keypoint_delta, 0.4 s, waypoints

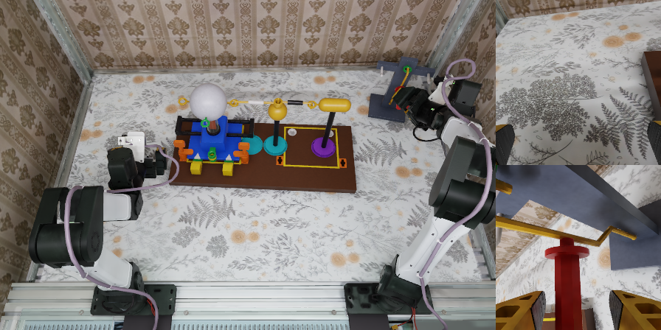R 396 820 662, -38 50 78, 67 73 -15, 44. L -324 883 556, -8 43 90, 99 10 5, 93. Camera 959, -2 87 50, 100 3 0

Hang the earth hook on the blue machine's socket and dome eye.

R496499504508504502505494505
